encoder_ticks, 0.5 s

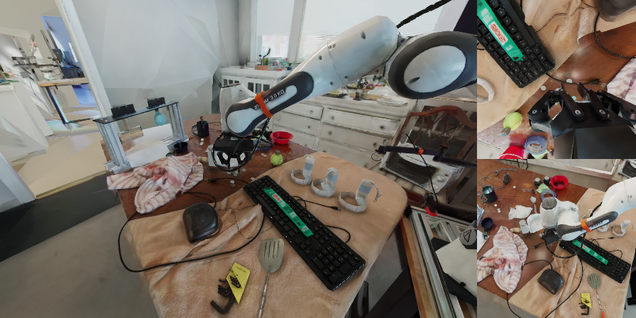R joints 2 49 -3 -75 -1 124 61, 748 -4 82, 1 -3 -100, 87 49 0, 34. Camera 389 539 522, 45 -73 -51, -85 -52 -1
2069,2602,2019,1195,2039,3463,2744,34

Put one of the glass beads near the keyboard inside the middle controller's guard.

2065,2614,2022,1213,2054,3448,2730,34
